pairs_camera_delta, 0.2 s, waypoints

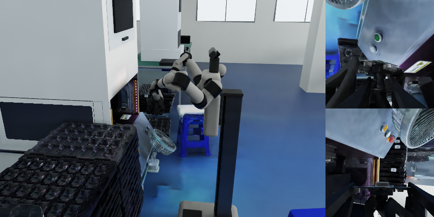R -71 33 1922, -38 73 -56, 91 18 -38, 69. L -70 17 1917, -23 68 70, -97 -6 -26, 25. Camera 782, 0 -94 -34

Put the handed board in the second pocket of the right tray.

R: position x=+1 y=+0 z=+4 rotation rx=+0.2 ry=-0.3 rz=-0.3 grip=-17 | L: position x=+2 y=-6 z=-10 rotation rx=+0.1 ry=-0.2 rz=+0.0 grip=+15
